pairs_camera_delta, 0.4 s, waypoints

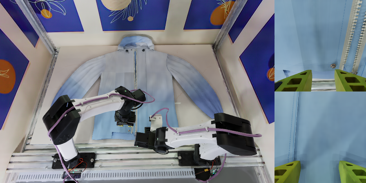R 88 199 844, 0 -11 99, 100 -2 0, 45. L -59 173 833, -1 63 78, 100 5 -3, 25. Camera 857, -1 -51 -86

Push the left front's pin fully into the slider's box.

R: position x=+6 y=+4 z=+5 rotation rx=+0.2 ry=+1.5 rz=+1.7 grip=-11 | L: position x=+2 y=+6 z=+14 rotation rx=+0.5 ry=+1.3 rz=+0.5 grip=-1
